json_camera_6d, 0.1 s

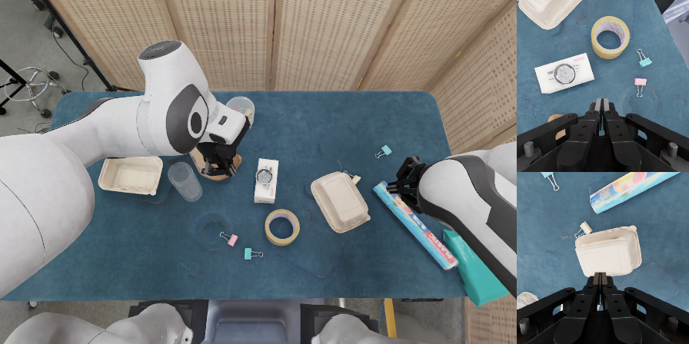R 326 38 665, -26 15 95, 14 98 -12, 1. L -71 -6 685, 24 55 80, -43 80 -43, 1. Camera 856, 0 -37 -93
{"right": {"position": [0.326, 0.038, 0.665], "rotation": [0.956, -0.103, 0.276, 0.140, 0.983, -0.121], "gripper": 0.001}, "left": {"position": [-0.071, -0.006, 0.685], "rotation": [0.873, 0.237, -0.427, -0.425, 0.798, -0.427], "gripper": 0.001}}

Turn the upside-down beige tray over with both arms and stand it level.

{"right": {"position": [0.329, 0.051, 0.695], "rotation": [0.928, -0.154, 0.340, 0.185, 0.981, -0.063], "gripper": 0.000}, "left": {"position": [-0.030, -0.013, 0.711], "rotation": [0.819, 0.257, -0.513, -0.499, 0.761, -0.416], "gripper": 0.000}}
